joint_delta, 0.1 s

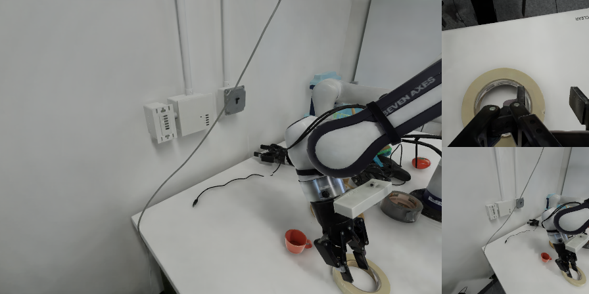R joints -20 51 28 -95 -13 106 22, 503 72 86, -58 9 -81, 15 99 0, 51. Camera 439 472 547, 71 -54 -45, -62 -78 -4

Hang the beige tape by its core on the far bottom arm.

R502513496506497506498499
